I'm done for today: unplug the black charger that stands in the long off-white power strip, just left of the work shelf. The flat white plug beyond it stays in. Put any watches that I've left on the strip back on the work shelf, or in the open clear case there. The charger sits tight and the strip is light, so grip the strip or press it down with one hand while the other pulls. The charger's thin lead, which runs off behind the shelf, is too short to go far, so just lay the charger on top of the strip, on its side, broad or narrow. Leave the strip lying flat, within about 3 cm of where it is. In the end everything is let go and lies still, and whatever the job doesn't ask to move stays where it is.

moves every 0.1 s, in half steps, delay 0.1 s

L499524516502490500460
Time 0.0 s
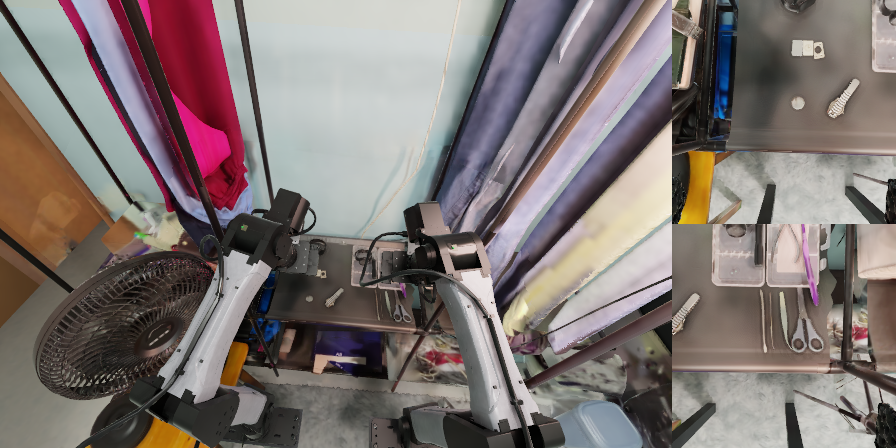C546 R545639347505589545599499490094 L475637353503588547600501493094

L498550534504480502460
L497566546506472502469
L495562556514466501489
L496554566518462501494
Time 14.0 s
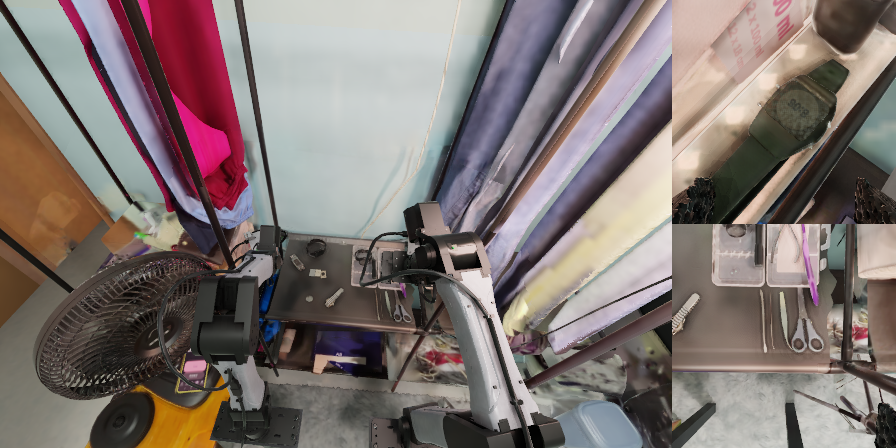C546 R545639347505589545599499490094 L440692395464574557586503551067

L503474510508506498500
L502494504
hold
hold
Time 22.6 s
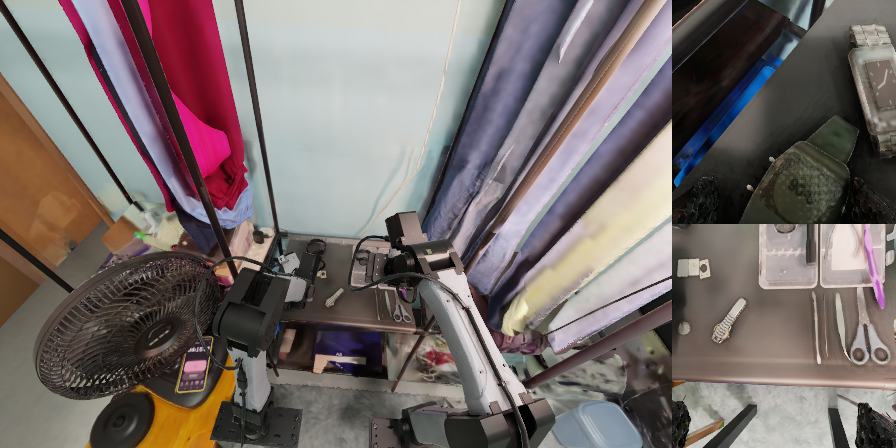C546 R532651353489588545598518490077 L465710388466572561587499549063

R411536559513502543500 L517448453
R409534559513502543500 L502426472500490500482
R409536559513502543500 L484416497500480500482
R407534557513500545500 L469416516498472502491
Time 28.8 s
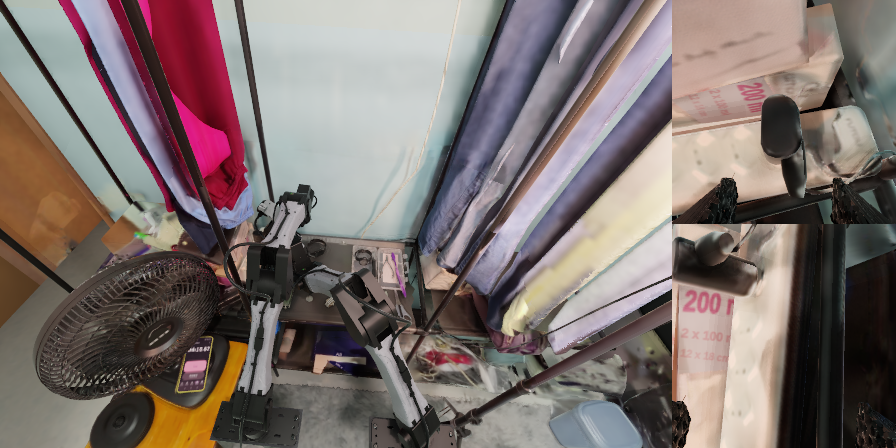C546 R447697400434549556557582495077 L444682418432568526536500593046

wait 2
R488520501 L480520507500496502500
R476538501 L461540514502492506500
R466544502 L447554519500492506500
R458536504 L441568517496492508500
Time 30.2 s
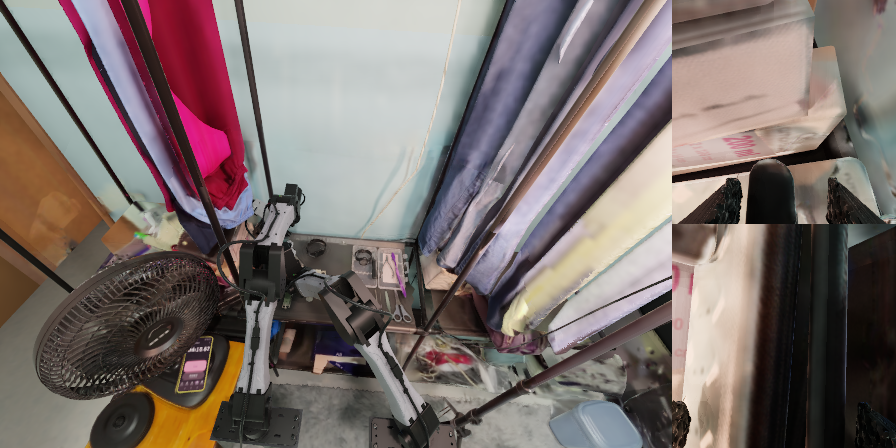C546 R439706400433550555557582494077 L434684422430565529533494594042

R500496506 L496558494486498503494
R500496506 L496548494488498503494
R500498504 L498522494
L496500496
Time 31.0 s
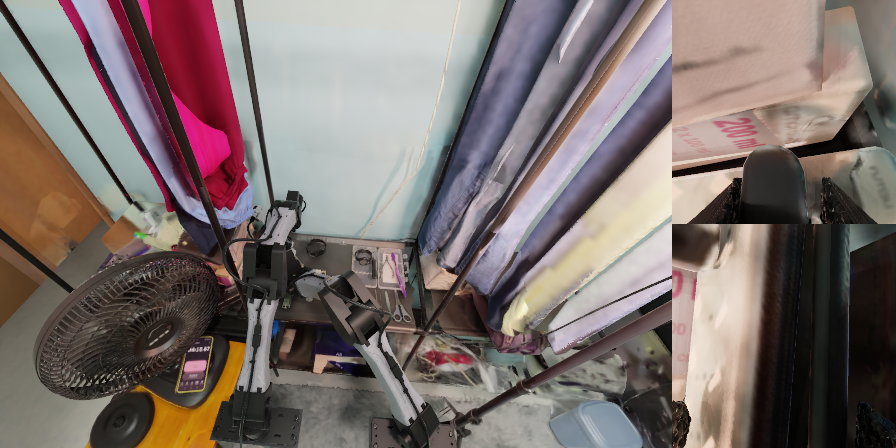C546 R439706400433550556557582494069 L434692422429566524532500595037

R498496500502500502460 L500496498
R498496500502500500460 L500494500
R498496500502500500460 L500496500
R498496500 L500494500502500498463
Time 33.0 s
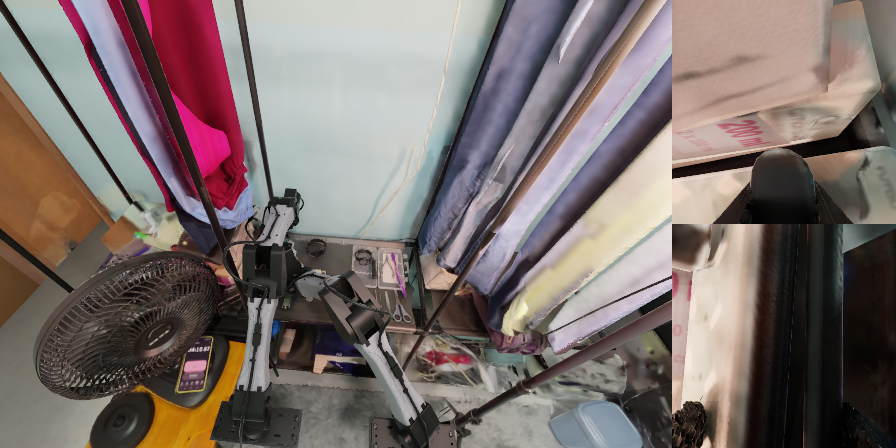C546 R440706400433550556556582494062 L433692421432570521532503595023

R498496500 L498408504511500509490
R498496500 L496408504513500511490
R498496500 L498408504513500511490
R498496500 L498408504515500513490
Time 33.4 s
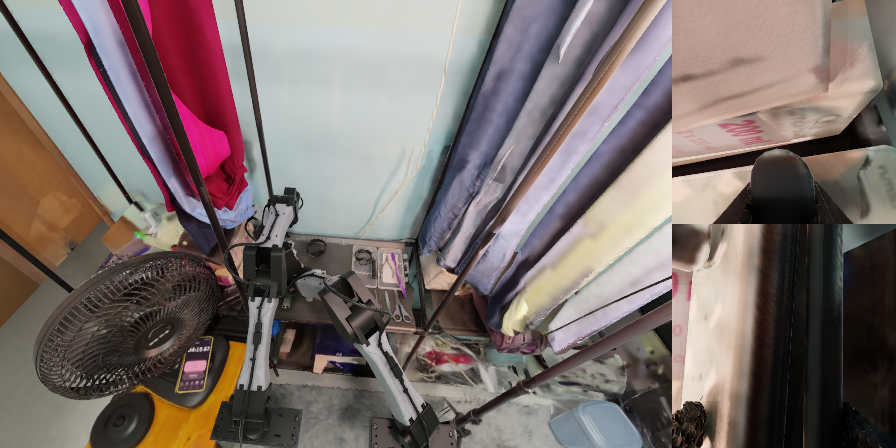C546 R440706400433550556556583494062 L433692421433571520532504595023

R498496500 L498408504515500513490
R498496500 L498408504515500513490
R498496500 L496408504515500513490
R498496500 L496410504515500513490
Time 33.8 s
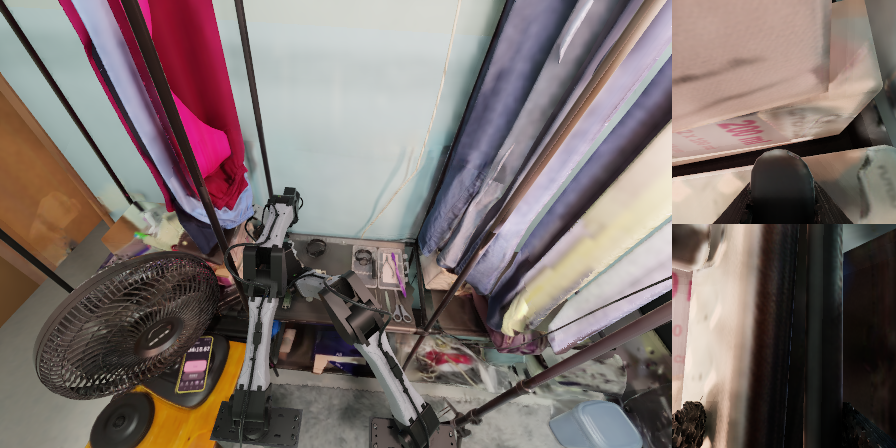C546 R440706400433550556556583494062 L433692421433571520531504595023

R498496500 L496412504515500513490
R498496500 L496418504515500513490
R498496500 L490462501508498508490
R498496500 L490534497492500498490
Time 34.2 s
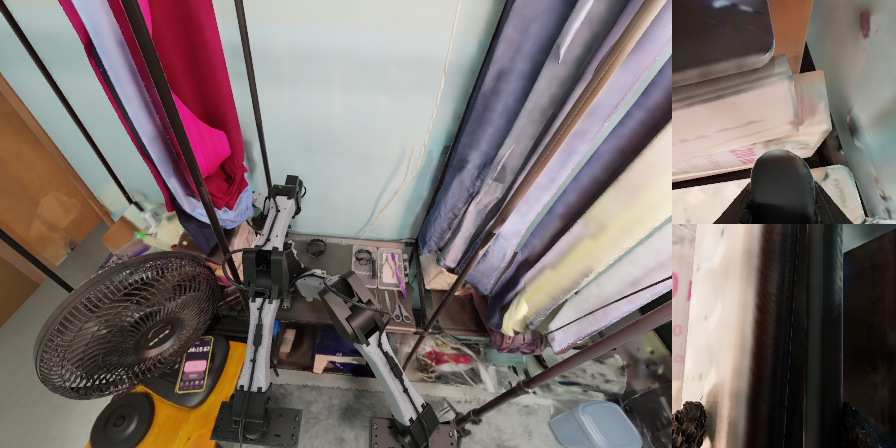C546 R440706400433550556556583493062 L435674423429564528532494594023

R498496500 L490560495484500499490
R498496500 L488558497486500499490
R498496500 L492548500490500499490
R498496500 L498540504494500496490
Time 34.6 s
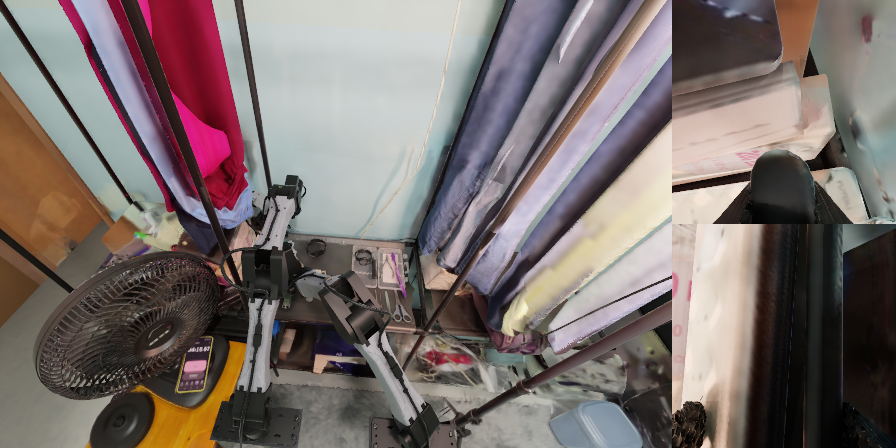C546 R440706400433550556556583493062 L434676421428564526532497595023

R498496500 L504532506496502496490
R498496500 L506528506496502496490
R498494500 L506528506496502496490
R498496500 L506524506
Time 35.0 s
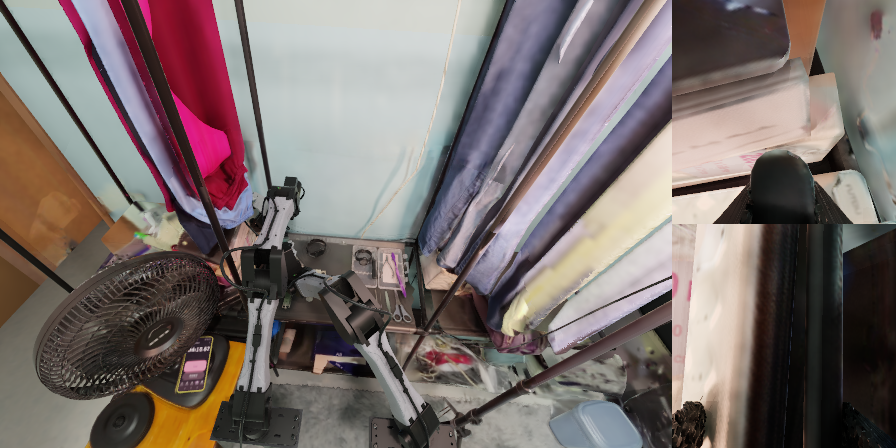C546 R440706400433550556556583493062 L433677421428564525532499595023

R498496500 L506520504
R498496500 L506512504
R498496500 L506508504
R498496500 L506506504
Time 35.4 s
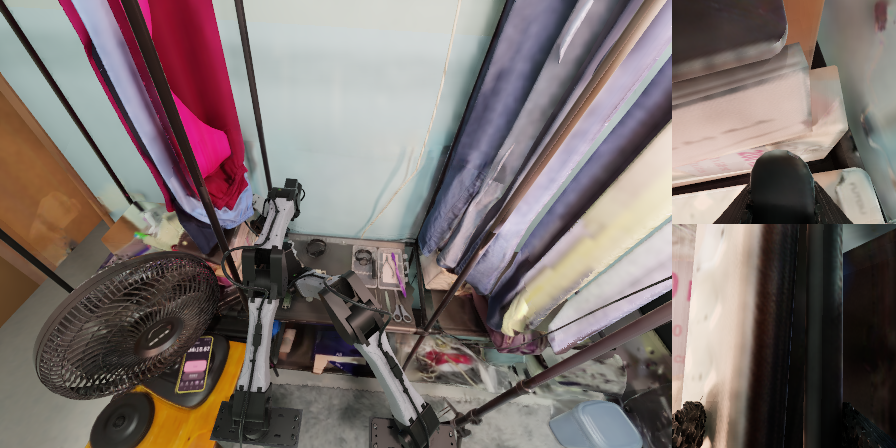C546 R440706400433550556556583493062 L433679421428565524532500595023

R498496500 L506506502
R498496500 L506504502
R498496500 L504502502
R498496500
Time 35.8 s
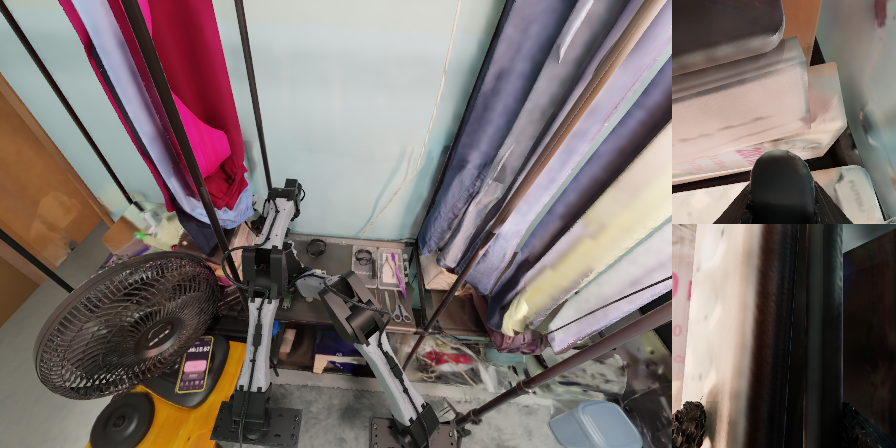C546 R440706400433550556556583493062 L433680422428565524532500595023

R498496500
R498496500
R498496500
R498496500
R498496500
R498496500
R498496500504500500515
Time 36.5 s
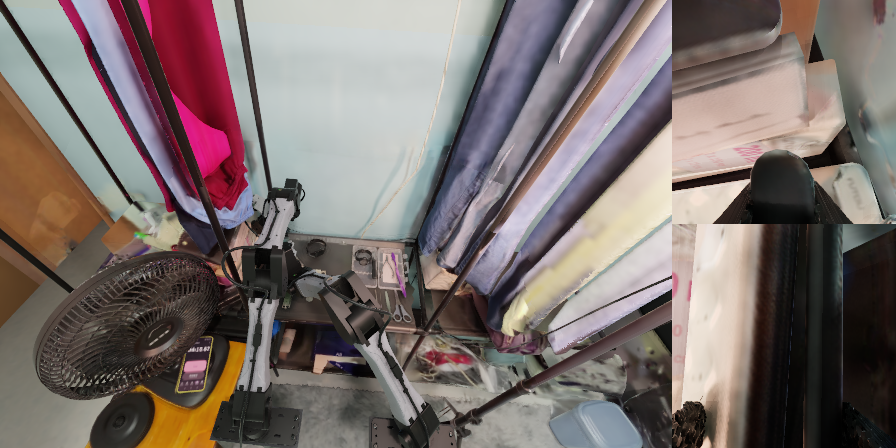C546 R440706400433550556556583493062 L434680422429566525532499595023

R498496500504500500515
R498496500504500500513
hold
R498500496
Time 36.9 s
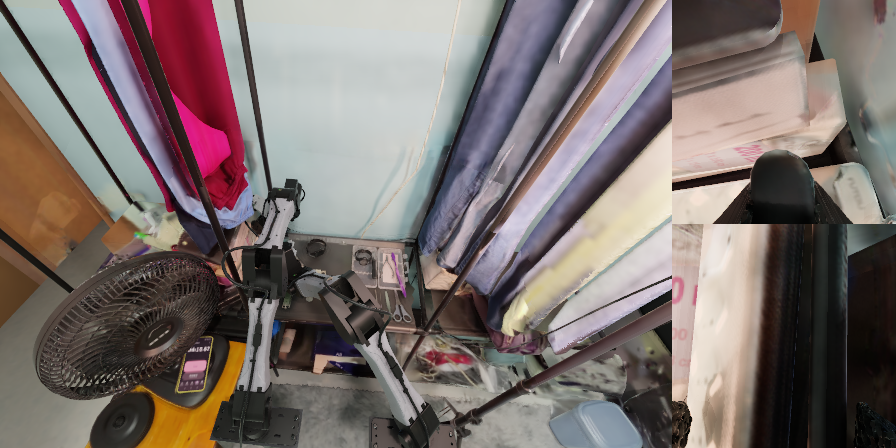C546 R440705401433549557556583494076 L434680422429566525532499595023

R498502496
R522482493 L502500500512496497490
R546462491 L502502500526494495490
R548460491 L502490500528494494490
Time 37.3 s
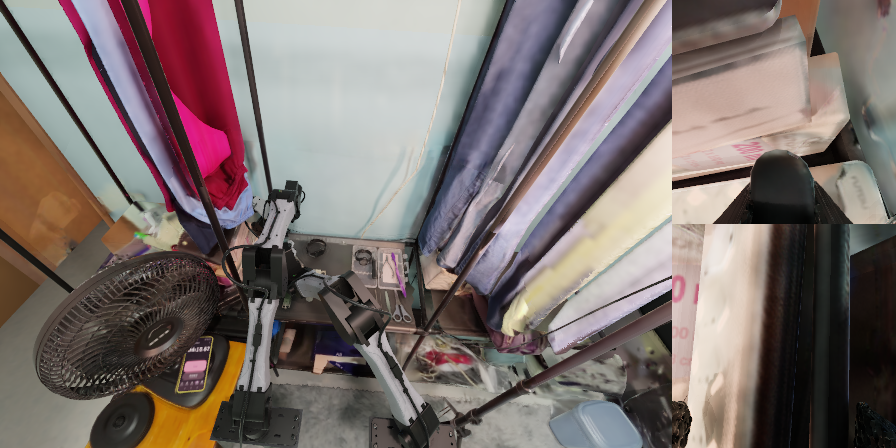C546 R440705400433548557556583495076 L434685421429566523532502595023

R561444482 L505448514546492491490
R573432482 L505448520549490489490
R579422477 L505452516549490489490
R579416473 L505446516551490489490
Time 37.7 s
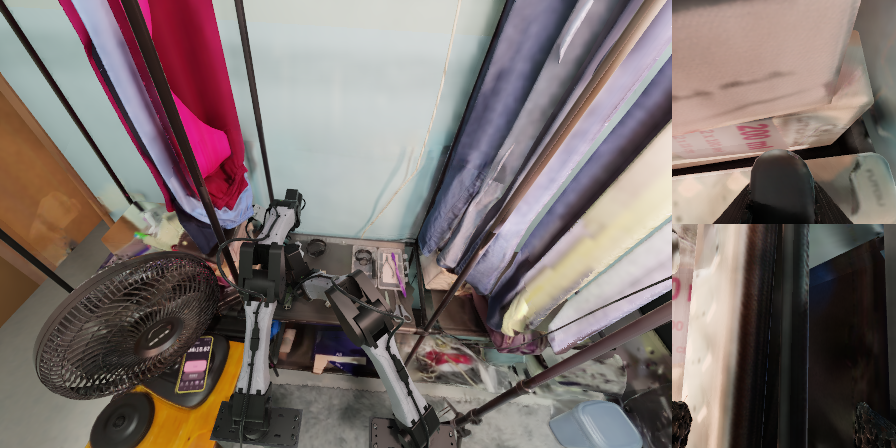C546 R448703397436551557558581493076 L434688420429565527529492595023

R576416468502494504500 L505444516551490489490
R576420458502492504500 L505444518553490489490
R554432467504492504500 L505444522546492491490
R556436465502492504500 L505444522548492491490
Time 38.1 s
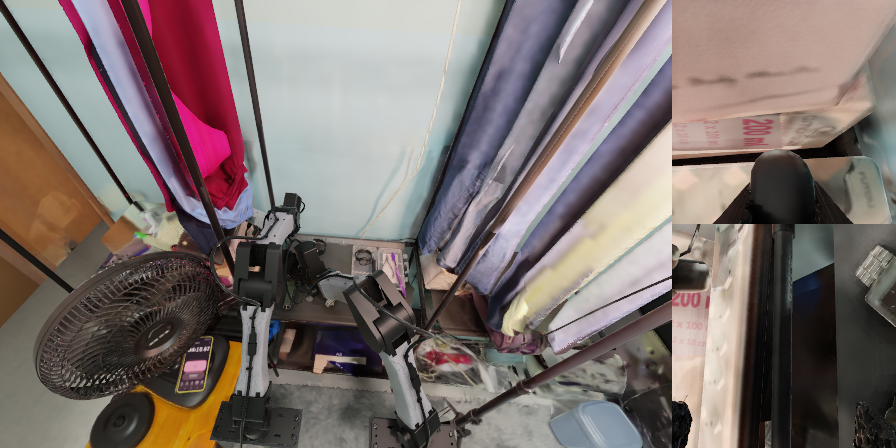C546 R460696394437551558558581492076 L434688419430563533525478594023

R562440460502492504500 L505446522550490491490
R575440454500494504500 L505448516551490489490
R560442465502494504500 L505446516542492492490
R558440465502494502500 L503446516542492492490
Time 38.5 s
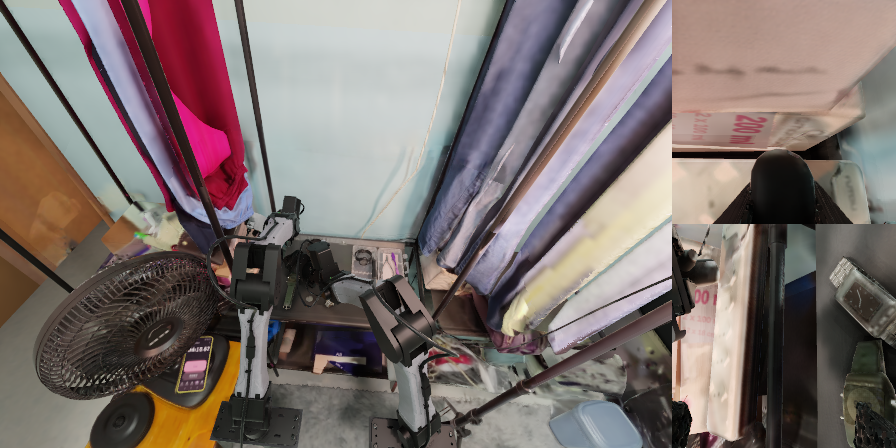C546 R470690389437551558558581493076 L434688420430560540521464591023

R562450456498492496500 L503446514544490491490
R579454445496492492500 L503446512548490491490
R564460456496492494500 L503444510542492494490
R563464452493492488500 L503444512544492493490
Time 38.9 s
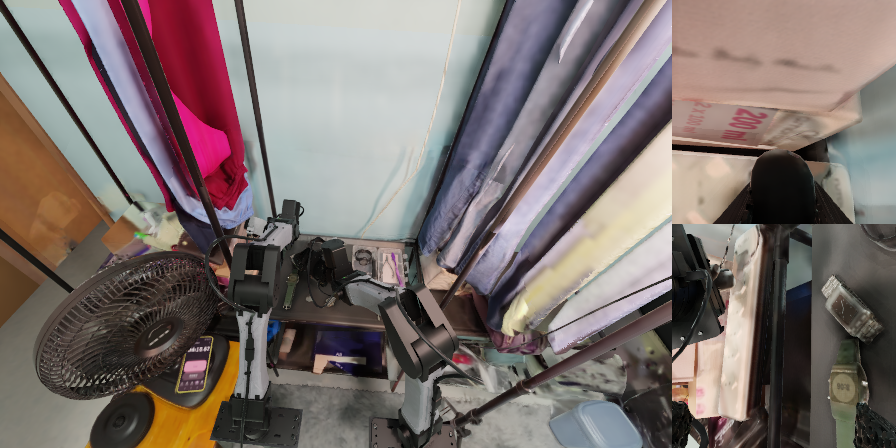C546 R479683386438550560559580495076 L434689420431557545517453587023

R567474446491492482500 L505444512546490493490
R577476440487492479500 L505444512546490493490
R567480446489494481500 L505442512542490494490
R557486449489492481500 L505440510538492496490
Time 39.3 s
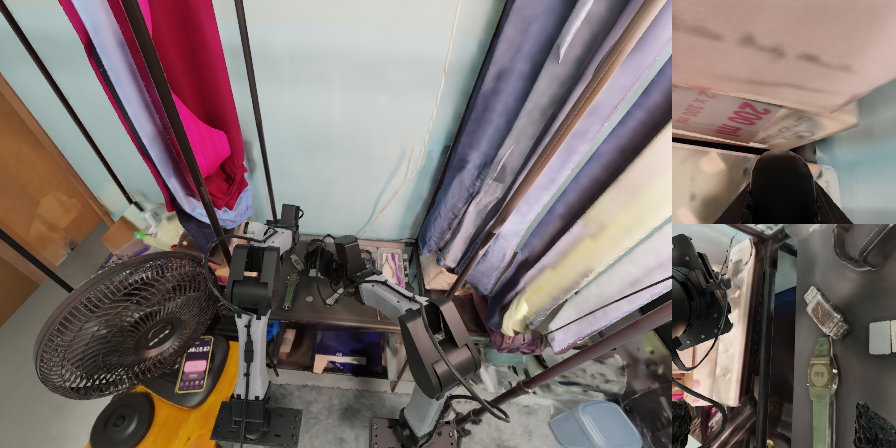C546 R488677383441555560565576495076 L434690420431553549513442581023

R549494451487492481500 L505436510538492496490
R550490455487494483500 L504432508538492498490
R546480461491496486500 L506432508536492498490
R538472468495496488500 L507430510534492498490
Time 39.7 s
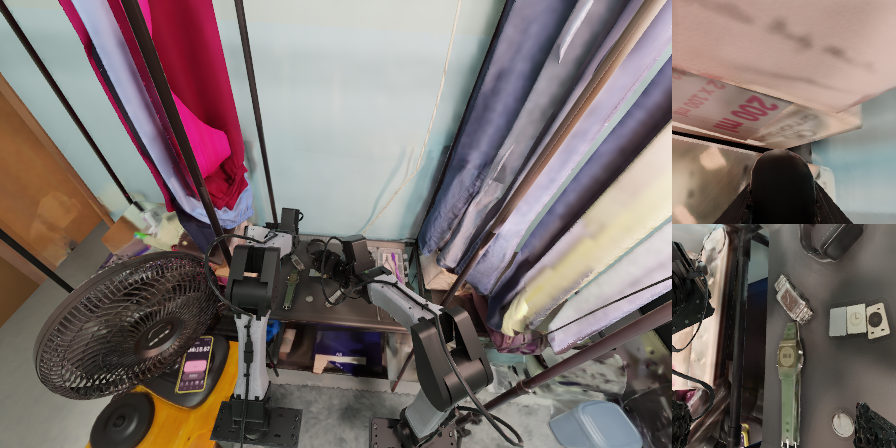C546 R494678379446563556572569493076 L434691420431551552510436576022

R533468474497498490500 L507430510532494498490
R531466478498498492500 L505430510530494498490
R531464480500500494500 L504430508530494498490
R533464482500500494500 L507428510530494498490
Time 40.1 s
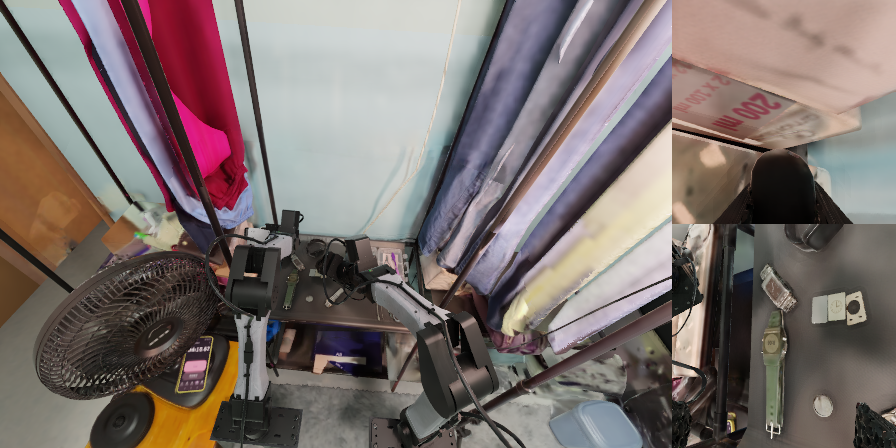C546 R497678376448567553576565492076 L434691420431549553508433573022

R531464482500500494500 L506430508530494498490
R525466485 L506430508528496498490
R519468487 L506430508526496501490
R517468487 L507428510524496501490
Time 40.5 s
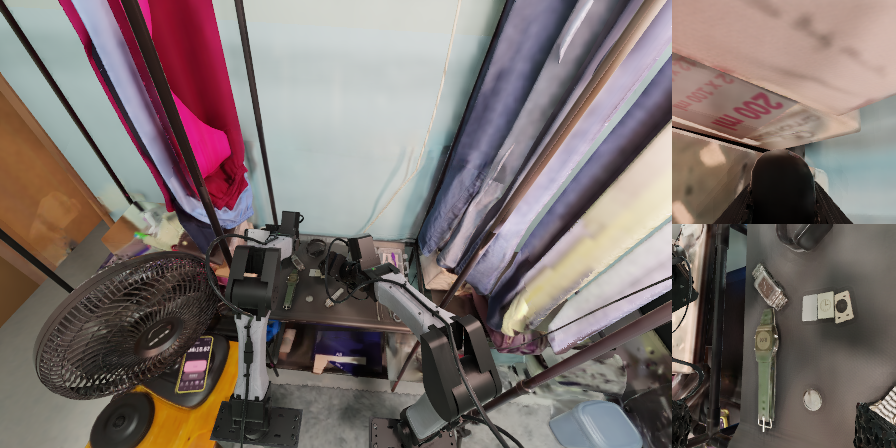C546 R499677375450569552577563492076 L434692420431548554507431572022

R515468489 L507428510524496501490
R516466491 L506436508520498499490
R512470493 L502456506514498499490
R506482494 L498482504506498500490
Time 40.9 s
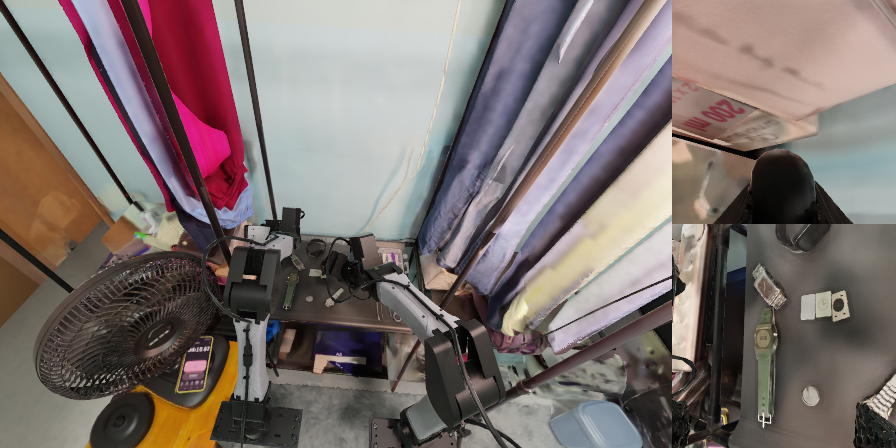C546 R501675375450568553578563493076 L435684421430543557507425565022

R502500494
R502508496 L498504502
R500506498 L500504502
R500504500 L500504502
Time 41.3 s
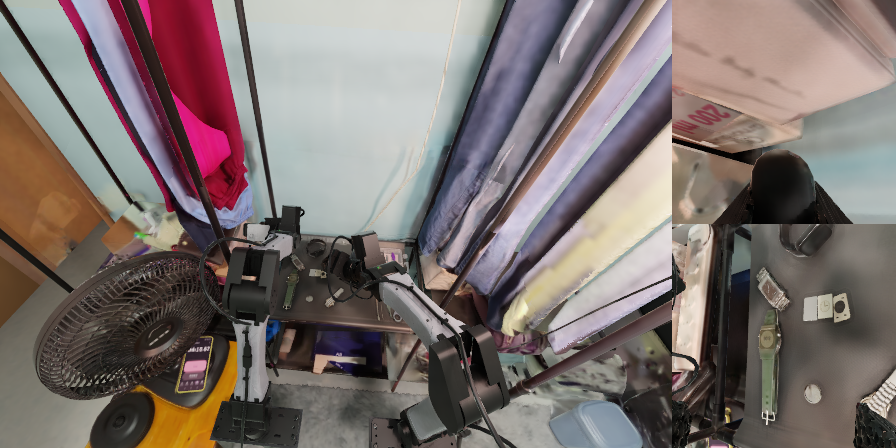C546 R501673374450568553578563492076 L435682421430542558506423564022

L500504502
L500504502
L500504502
L500504502
L500506500
L500510500
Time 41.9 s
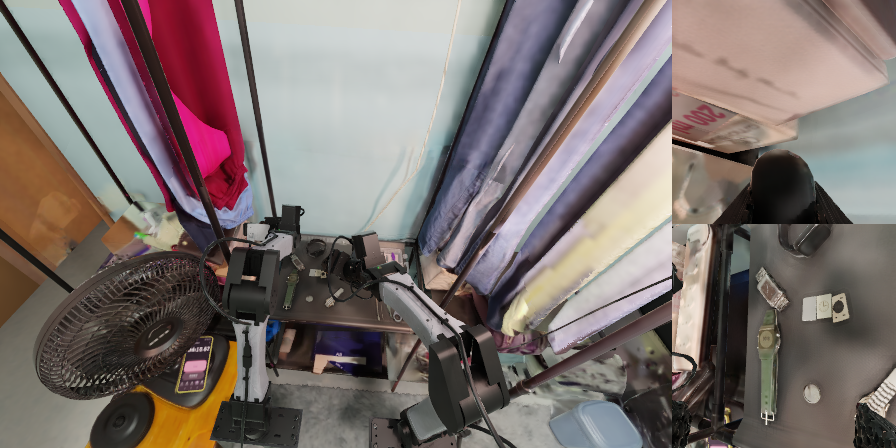C546 R501673374450568553578562492076 L435681422430542558506423563022

L500510498
L500510498
L500510498
L500510500
L500508500
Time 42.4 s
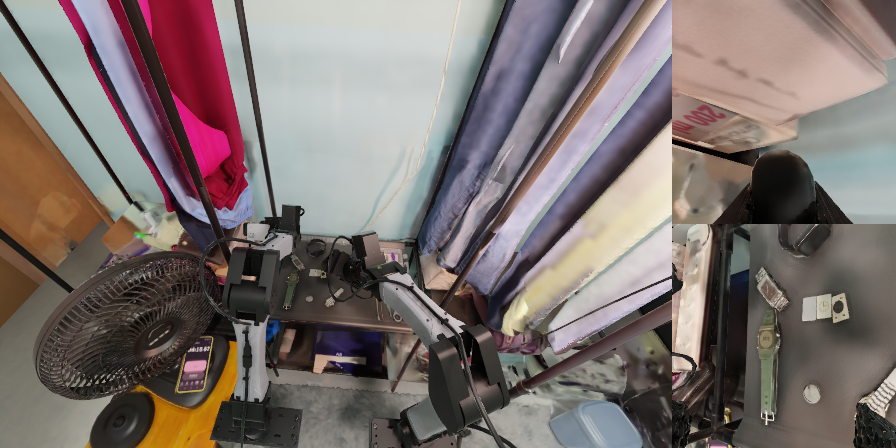C546 R502673374450568553578562492076 L435681422430542558506423563022

L500508500
L500508500
L500508500
L500504500
hold
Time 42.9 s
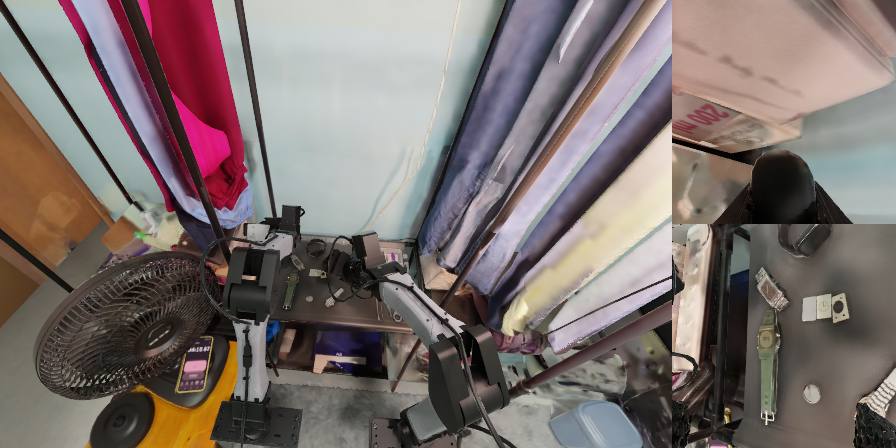C546 R502673374450568553578562492076 L435682422430542557506423564022

hold
L500520500
L500540502
L500550502
L500552500
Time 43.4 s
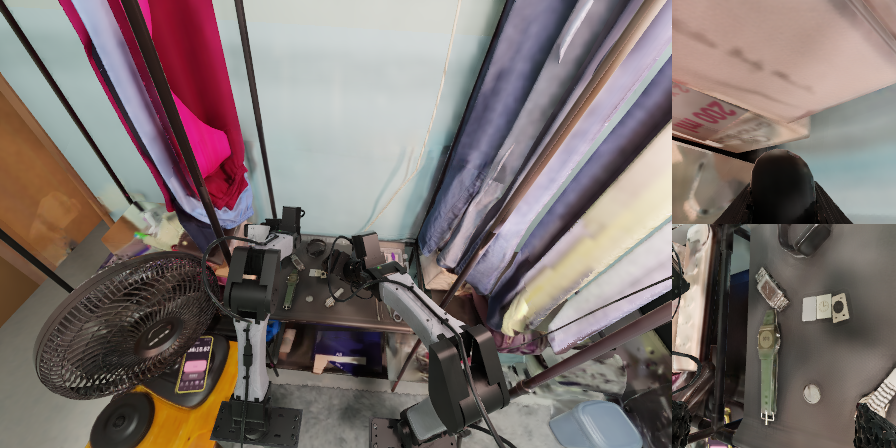C546 R502673374450568553578562492076 L435685422430543557506424565022

L500542498
L500536496
L500530496
L500526494
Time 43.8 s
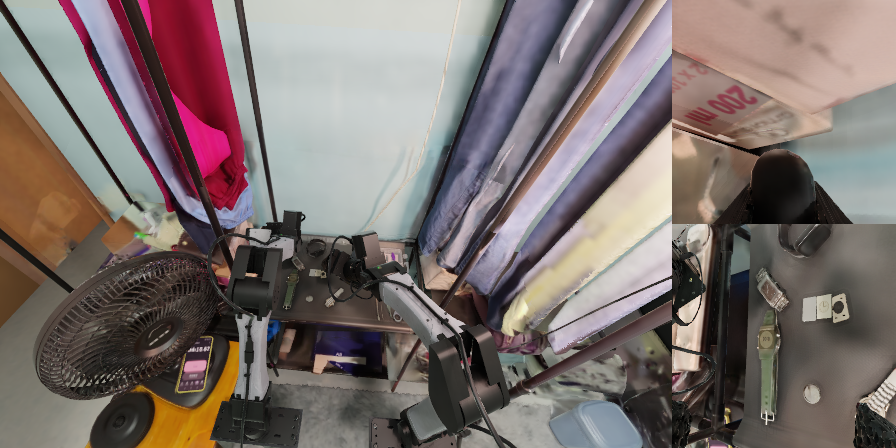C546 R502673374450568554578563492076 L435689422429543557506424564022

L500522494
L500520492
L500520492500502500514
L500520492500502500513
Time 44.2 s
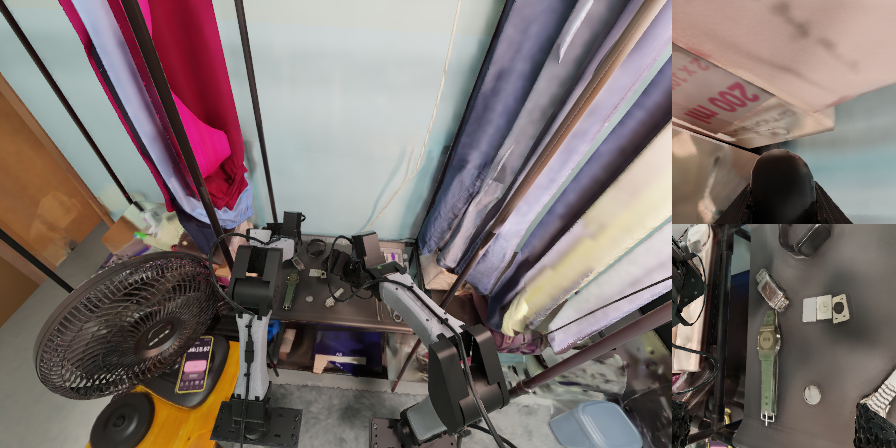C546 R501673374450568554578563492076 L435690423429542557506423564023

L500520492500502500512
L500516494
L500510496
L500506500
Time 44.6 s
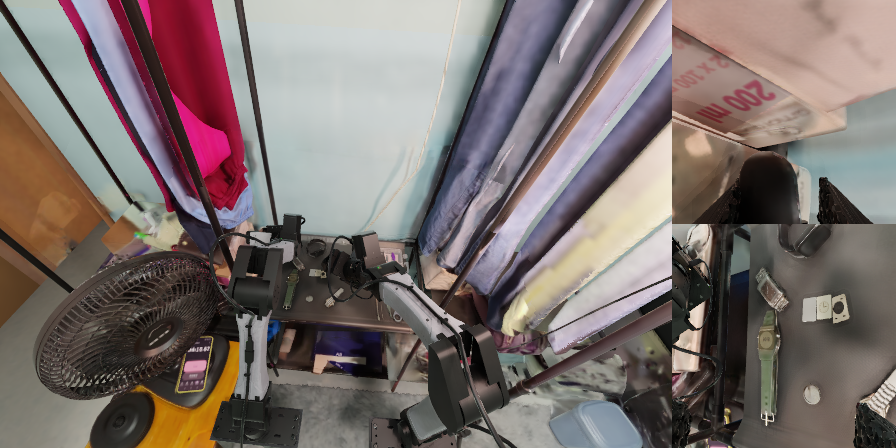C546 R501673374450568554578562492076 L435692422429542557506423563034

L499502486
L499500474
L498496460
L497478456
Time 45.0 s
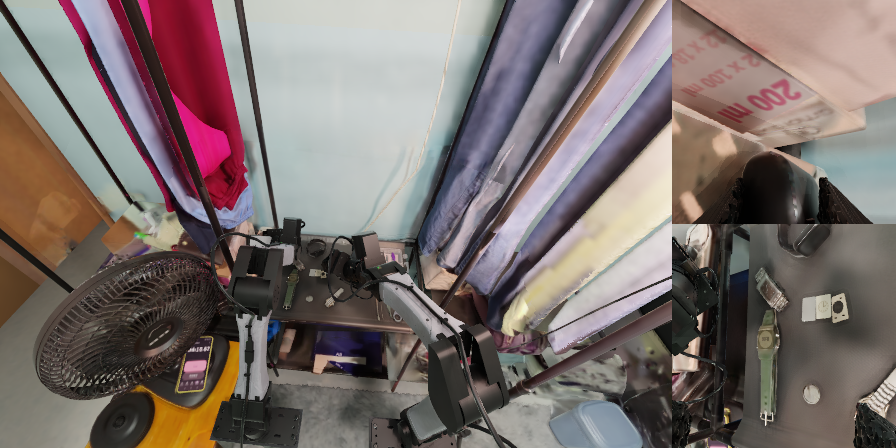C546 R501673374450568553578562492076 L435694420429541557506423563034

L513462441
L526444434
L544422433
L552406433
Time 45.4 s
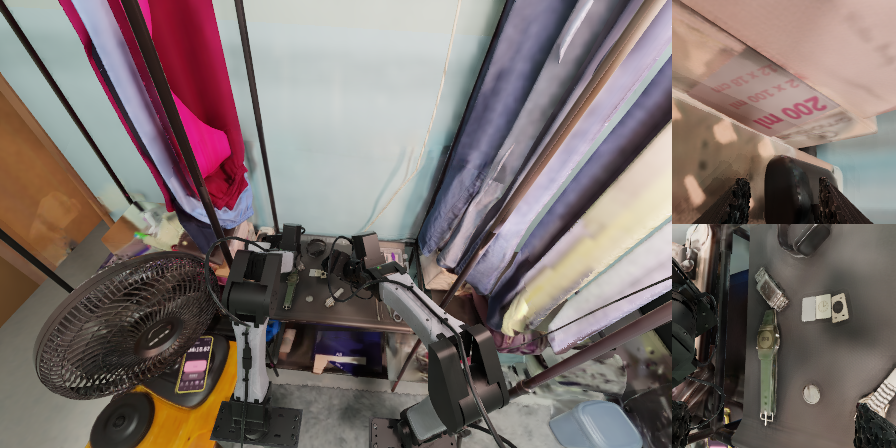C546 R502673374450568553578562492076 L437693412430542557507424565034

L533422450
L512450461
L494478472496494498500
L493488476494494498500
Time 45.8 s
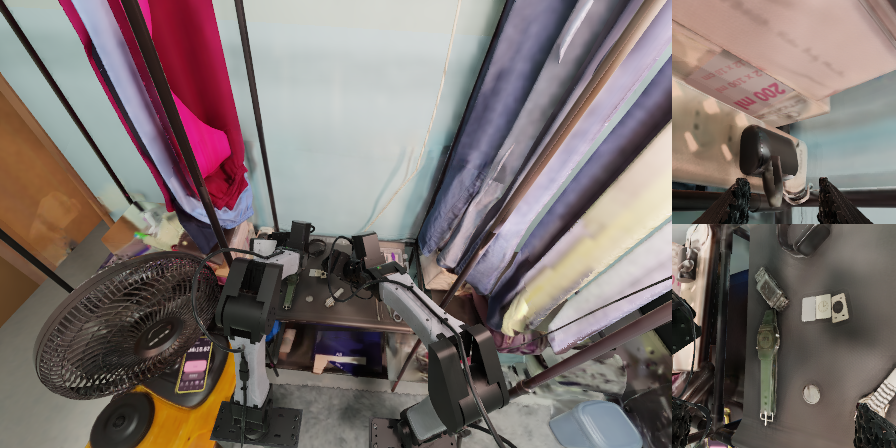C546 R502673374450568553578562492076 L443683407431541560508422562034

L493484480
L493480484
L495476488
L496474494
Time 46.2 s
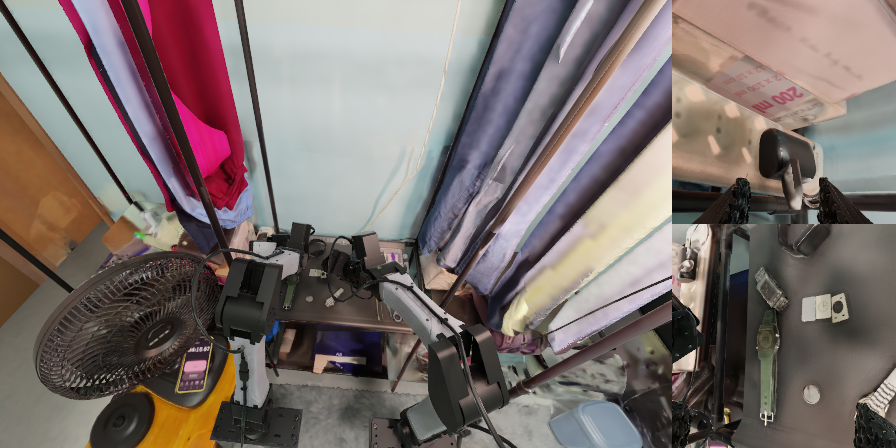C546 R502673374450568553578562492076 L443684405430543557507425565034

L498482498
L498492502
L500498504
L500496504
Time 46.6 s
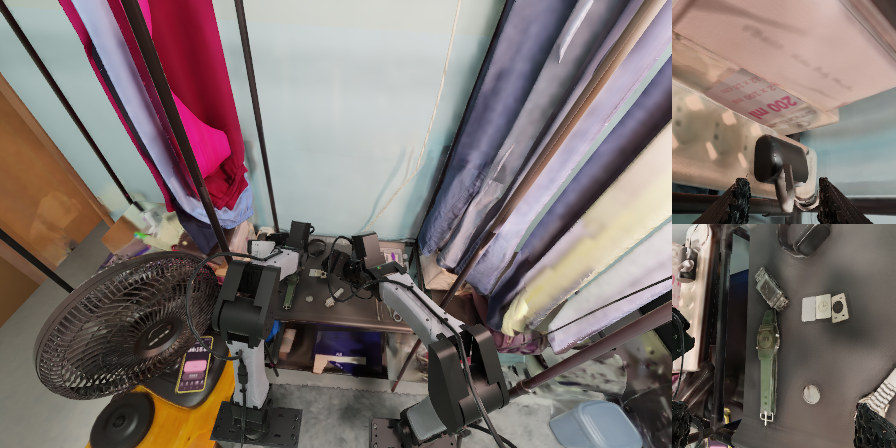C546 R502673374450568553578562492076 L442682404430543557506424565034

L500496506
L500496506
L500496506
L500496504
L500498504
hold
